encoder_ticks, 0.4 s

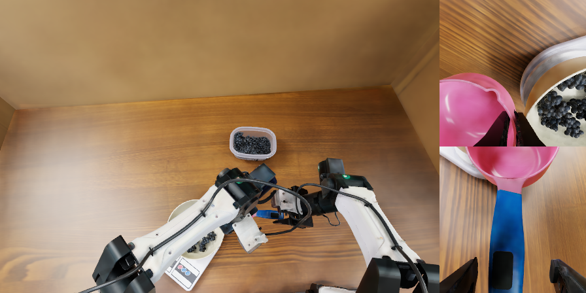R joints -10 86 52 -61 -43 -99, 240 -173 123, 5 68 -73, 100 -6 1, 50. L joints -53 112 98 -77 -1 95, 225 -43 142, -1 1 -100, -52 85 2, 5. Camera 71 -4 865, 47 -2 -88, -7 -100 -1
1935,3032,2643,1355,1558,926,50,1443,3326,3164,1171,2038,3134,5

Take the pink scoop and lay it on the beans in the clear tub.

1933,3036,2629,1356,1544,928,50,1443,3326,3164,1171,2039,3134,0
